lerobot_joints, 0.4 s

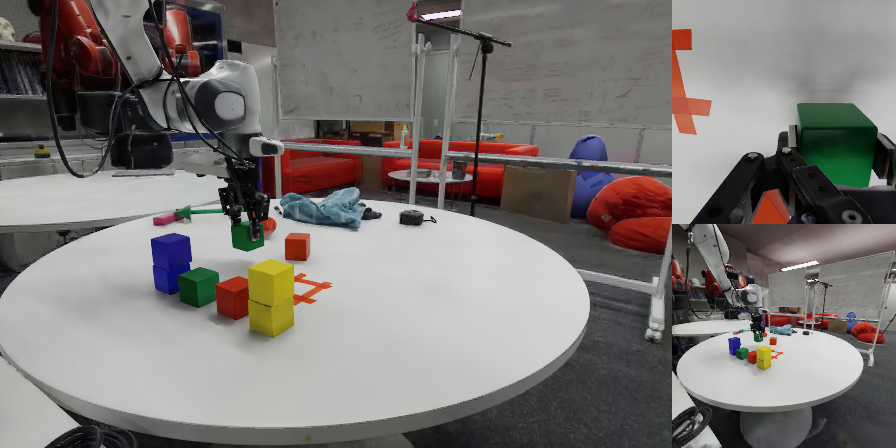R joints 8 27 -1 -117 1 146 7, 597 72 67, 2 0 -100, 2 100 0, 50. Camera 14 -579 322, 79 56 -26, 58 -81 0
{"j1.pos": 7.7, "j2.pos": 26.7, "j3.pos": -0.9, "j4.pos": -117.3, "j5.pos": 0.9, "j6.pos": 145.7, "j7.pos": 7.1, "grip.pos": 59}

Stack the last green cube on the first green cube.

{"j1.pos": 5.3, "j2.pos": 15.7, "j3.pos": -1.4, "j4.pos": -129.4, "j5.pos": 0.8, "j6.pos": 145.3, "j7.pos": 2.6, "grip.pos": 12}
